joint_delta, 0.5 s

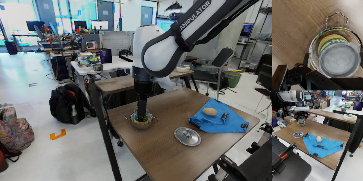R joints -3 60 22 -85 -30 140 -25, 664 184 41, -1 0 -100, -84 54 0, 83. Camera 257 440 382, 79 -44 -43, -47 -88 4

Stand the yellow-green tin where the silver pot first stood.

R500500500500500500500456
